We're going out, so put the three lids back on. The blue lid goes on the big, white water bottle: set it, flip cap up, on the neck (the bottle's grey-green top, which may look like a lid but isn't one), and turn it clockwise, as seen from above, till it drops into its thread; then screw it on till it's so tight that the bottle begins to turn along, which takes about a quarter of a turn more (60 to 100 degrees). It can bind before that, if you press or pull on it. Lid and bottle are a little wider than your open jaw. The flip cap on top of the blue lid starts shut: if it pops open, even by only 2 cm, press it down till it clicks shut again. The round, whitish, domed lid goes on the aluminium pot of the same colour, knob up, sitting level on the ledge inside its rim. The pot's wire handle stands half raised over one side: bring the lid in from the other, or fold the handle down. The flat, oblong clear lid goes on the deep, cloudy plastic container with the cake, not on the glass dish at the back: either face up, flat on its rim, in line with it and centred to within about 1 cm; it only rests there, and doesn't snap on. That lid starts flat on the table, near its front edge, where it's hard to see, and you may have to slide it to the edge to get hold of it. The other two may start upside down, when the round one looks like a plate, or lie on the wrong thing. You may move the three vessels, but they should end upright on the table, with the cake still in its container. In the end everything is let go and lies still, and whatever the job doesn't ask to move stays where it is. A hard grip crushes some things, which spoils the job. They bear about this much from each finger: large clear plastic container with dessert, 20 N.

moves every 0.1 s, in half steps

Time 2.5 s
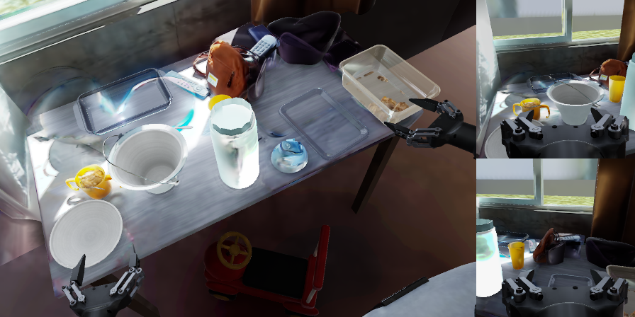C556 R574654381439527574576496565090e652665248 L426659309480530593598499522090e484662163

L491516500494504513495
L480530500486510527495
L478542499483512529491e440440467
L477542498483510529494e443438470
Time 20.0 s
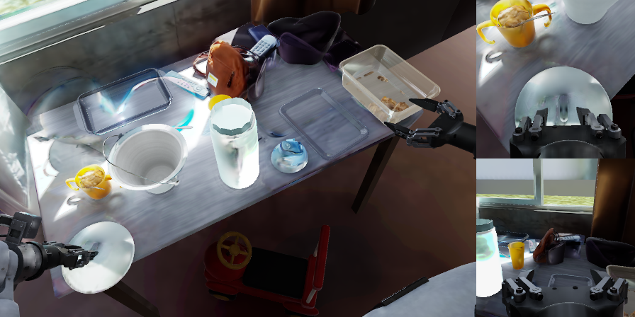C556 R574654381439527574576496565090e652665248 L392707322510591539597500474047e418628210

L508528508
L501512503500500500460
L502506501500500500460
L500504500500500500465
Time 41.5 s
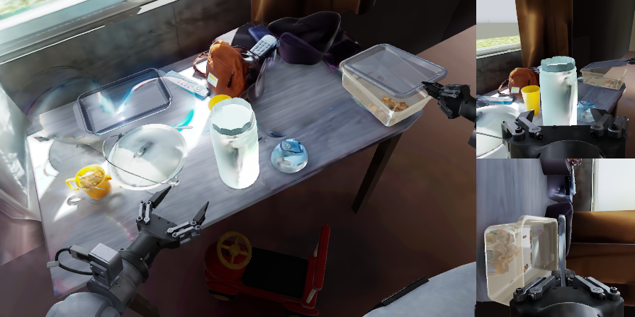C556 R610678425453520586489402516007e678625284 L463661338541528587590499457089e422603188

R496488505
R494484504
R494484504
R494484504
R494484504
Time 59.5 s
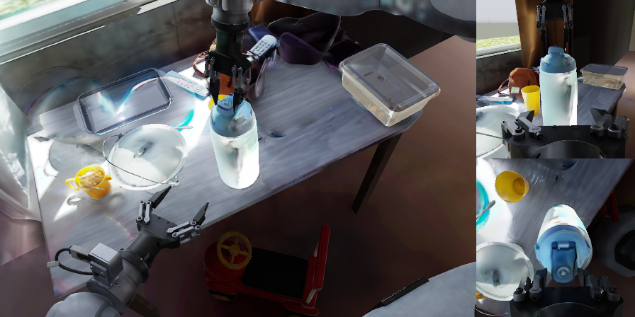C556 R481644378487596476584498446049e566563343 L463661338541528587590499457089e422603188

R504510502
R503502503497518501500
R498502504494532504500
R501500503493536506500
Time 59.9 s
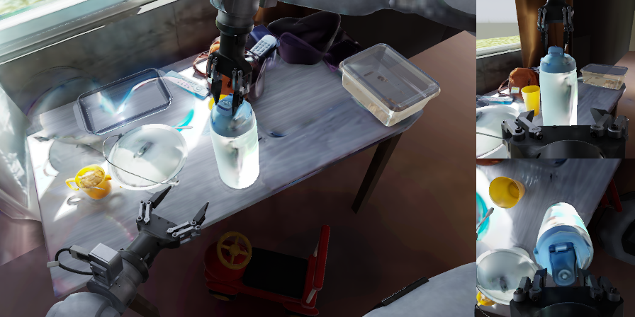C556 R480645379481595475575498433049e570562344 L463661338541528587590499457089e422603188

R501498503493536506500
R502498501493536506500e550494511
R502498501494536508500e553498513
R499498497493534510500
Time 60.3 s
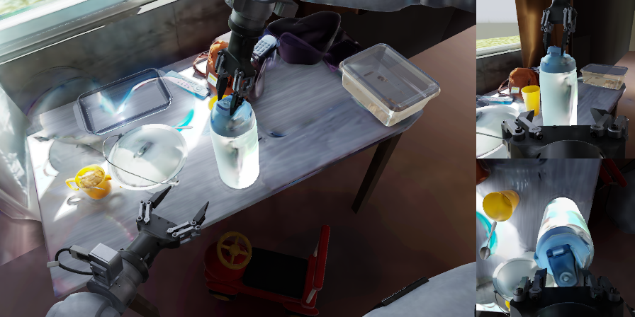C556 R480645380469592478554498416049e580561346 L463661338541528587590499457089e422603188

R499498497494534508500
R499498497497534507500
R499498497497534507500
R500498496496534509500
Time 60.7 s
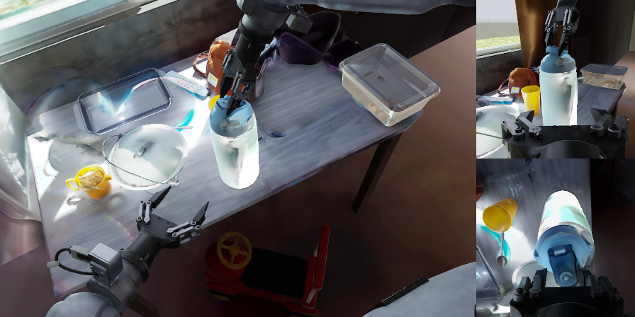C556 R479644381458590485529498404049e589560346 L463661338541528587590499457089e422603188

R501498498498534510500
R502498496498534510500e535476485
R500498496498534510500e525466478
R508502501501534507500
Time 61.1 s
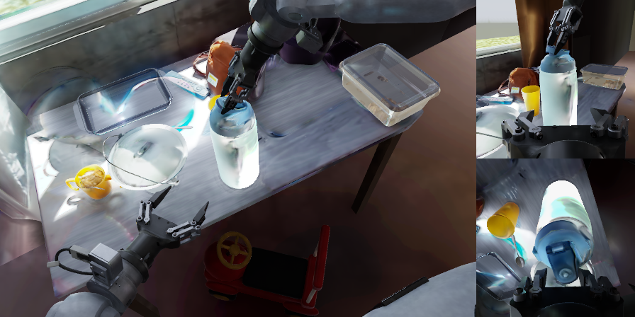C556 R479644382448585497503498400049e597556345 L463661338541528587590499457089e422603188

R509504500501536507500
R503500497501536507500e518472479
R502498495500534509500e503460473
R506502501504534506500
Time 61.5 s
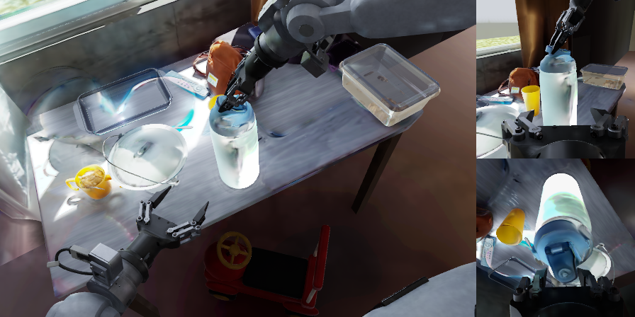C556 R479643383444582513475498403049e601552342 L463661338541528587590499457089e422603188

R509506500504534506500
R505502498503534508500
R505500498503534508500e491476481
R503500497506534507500e482474481
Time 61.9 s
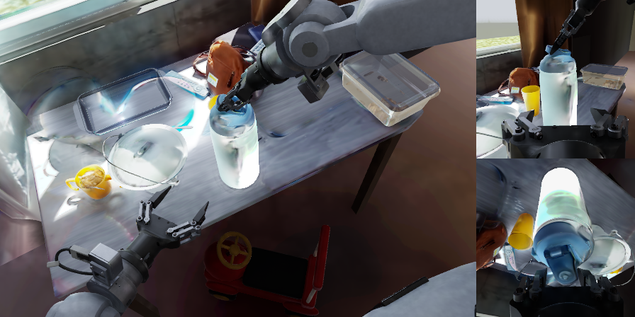C556 R480643384444577530450498413049e600549339 L463661338541528587590499457089e422603188

R505502498507534505500
R504502500506534507500
R504500502508534506500
R504500500508534506500
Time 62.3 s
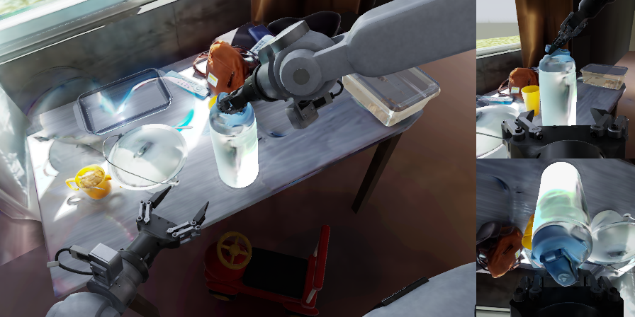C556 R480643385450573548429498429050e595547337 L463661338541528587590499457089e422603188

R504500500507534505500
R503502497504520502500
R498502495
R498502495
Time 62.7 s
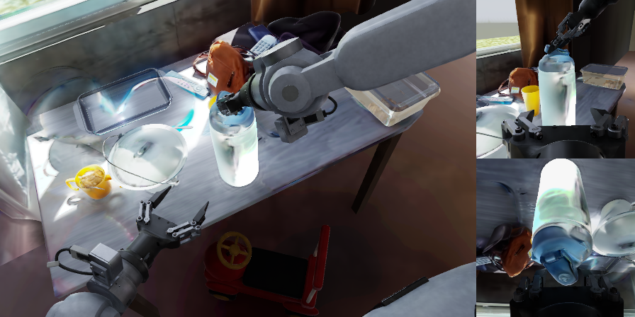C556 R481643386456570556421499438050e591546337 L463661338541528587590499457089e422603188

R498502495
R498502495
R498504495
R499502497
R499502497
R499502497
R499502497
R499502497
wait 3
R512472483500498500508
R525440469500498500508
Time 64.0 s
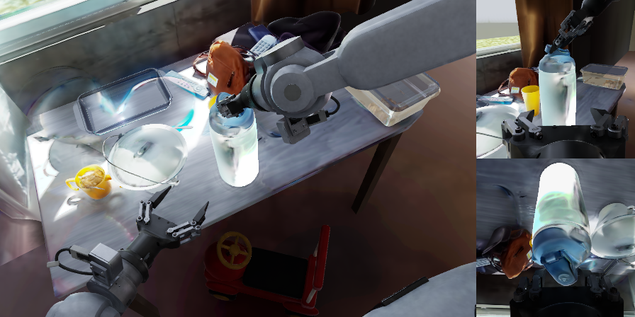C556 R482641382456572554422499437054e593544335 L463661338541528587590499457089e422603188

R543430471502500501515
R556440477504502502511
R569466482502502501518
R570482485502502501513
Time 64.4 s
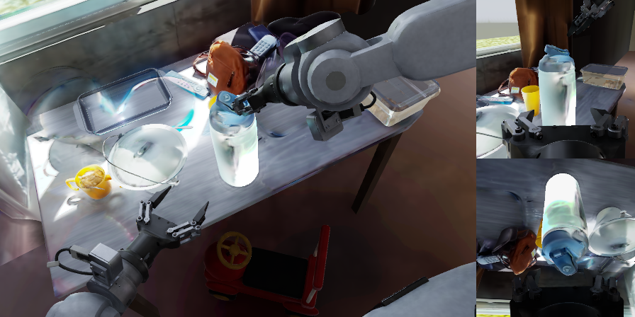C556 R493632376455572553422498437073e606540330 L463661338541528587590499457089e422603188

R568492491502504501508
R542492499
R534492502504502502512
R536492503504502502512
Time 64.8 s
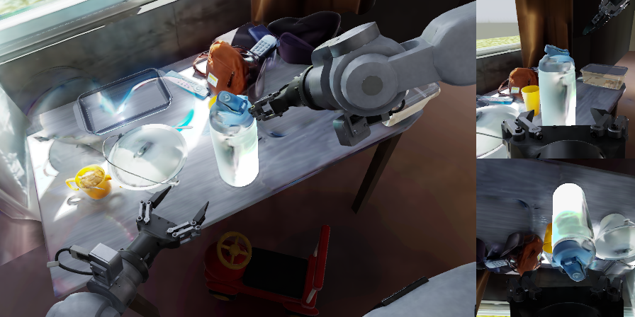C556 R502632373455571553422498437084e615540327 L463661338541528587590499457089e422603188

R537492501502502501508
R531492505
R525492507
R521492507
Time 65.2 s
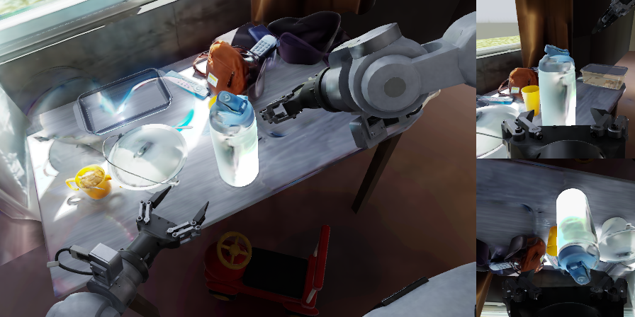C556 R507632371455572553423498437089e621541326 L463661338541528587590499457089e422603188

R519492506
R521492507
R521494507
R518492508
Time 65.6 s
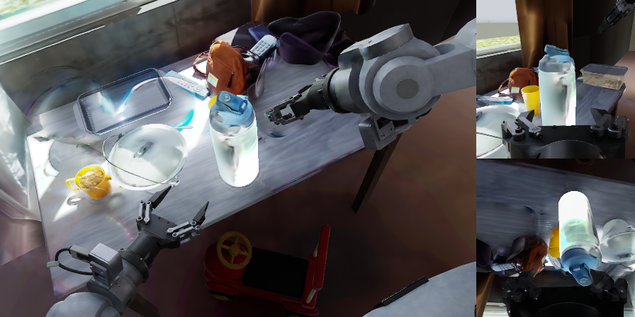C556 R510632370455572553423498437089e624542325 L463661338541528587590499457089e422603188

R511492509
R508492512
R506494511
R506494511
R506492511
R505492513
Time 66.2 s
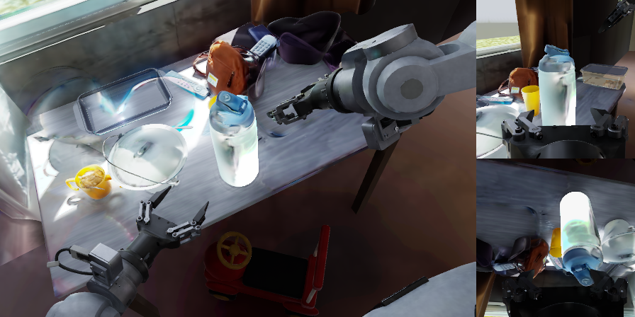C556 R511632371455572553422498437089e625542325 L463661338541528587590499457089e422603188

R502494510
R501496507
R501498503
hold
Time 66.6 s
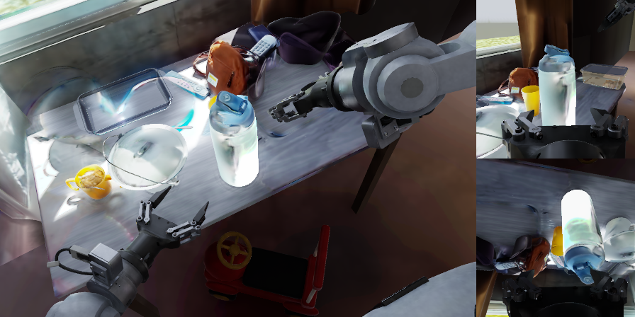C556 R511631372455571554422498438089e625542325 L463661338541528587590499457089e422603188

hold
hold
hold
hold
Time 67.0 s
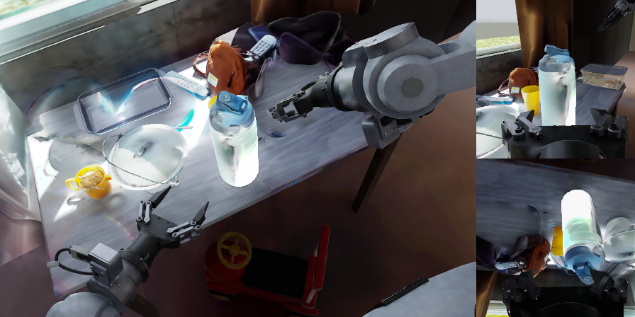C556 R511631372455571554422498438089e625542325 L463661338541528587590499457089e422603188

hold
hold
hold
hold
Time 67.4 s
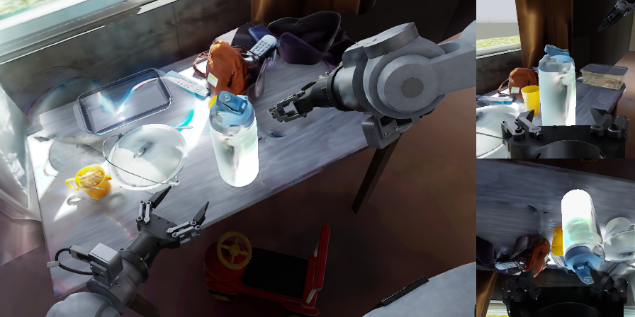C556 R511631372455571554422498438089e625542325 L463661338541528587590499457089e422603188

hold
hold
hold
hold
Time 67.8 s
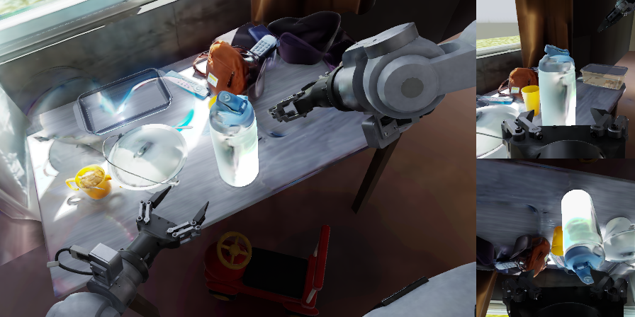C556 R511631372455571554422498438089e625542325 L463661338541528587590499457089e422603188

done
